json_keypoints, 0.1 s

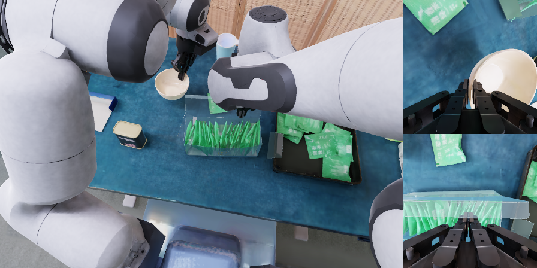R 428 13 167, -2 1 -100, 27 -96 -1, 1. L 557 250 106, -29 11 -95, -91 28 31, 6. Camera -4 -3 810, 45 15 -88, 31 -95 0
{"right": {"points": [429.5, 11.5, 286.8, 424.8, 23.0, 167.0, 430.6, 2.4, 166.7]}, "left": {"points": [592.3, 236.0, 220.4, 545.8, 253.2, 110.4, 569.2, 246.0, 102.4]}}

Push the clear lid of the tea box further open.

{"right": {"points": [401.6, -16.2, 276.6, 398.9, -9.3, 156.4, 403.8, -28.7, 156.8]}, "left": {"points": [599.6, 226.2, 206.8, 554.7, 238.3, 95.7, 573.1, 233.4, 89.5]}}
